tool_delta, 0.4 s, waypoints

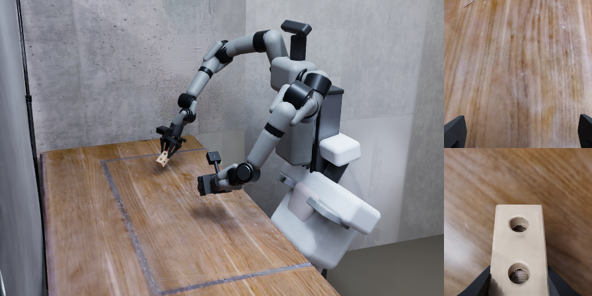R -236 745 1960, -36 87 -35, -84 -13 53, 30. L -48 740 1620, -37 53 76, 91 6 40, 69. Camera 824, 0 34 94, 100 0 0

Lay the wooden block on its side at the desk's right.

R483531517486523526470 L500500500500500500501
